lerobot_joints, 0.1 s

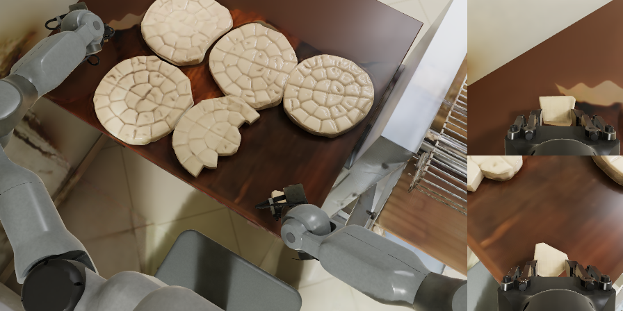R joints 44 57 -101 118 124 -24 36, 418 -26 46, 30 24 -92, 72 -69 5, 42. L joints 146 29 -82 -53 -144 22 -35, 584 705 49, 36 43 -83, 77 -64 1, 45. Camera 133 -38 1217, 27 16 -95, 51 -86 0
{"right_j1.pos": 44.3, "right_j2.pos": 56.7, "right_j3.pos": -100.6, "right_j4.pos": 118.4, "right_j5.pos": 123.6, "right_j6.pos": -23.7, "right_j7.pos": 35.6, "right_grip.pos": 47, "left_j1.pos": 146.3, "left_j2.pos": 29.0, "left_j3.pos": -82.5, "left_j4.pos": -53.0, "left_j5.pos": -144.0, "left_j6.pos": 22.1, "left_j7.pos": -35.3, "left_grip.pos": 50}

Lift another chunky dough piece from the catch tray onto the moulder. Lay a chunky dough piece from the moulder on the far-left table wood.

{"right_j1.pos": 44.0, "right_j2.pos": 58.1, "right_j3.pos": -102.4, "right_j4.pos": 117.7, "right_j5.pos": 122.7, "right_j6.pos": -22.1, "right_j7.pos": 35.0, "right_grip.pos": 45, "left_j1.pos": 148.3, "left_j2.pos": 29.8, "left_j3.pos": -82.3, "left_j4.pos": -52.2, "left_j5.pos": -144.3, "left_j6.pos": 20.9, "left_j7.pos": -34.3, "left_grip.pos": 49}
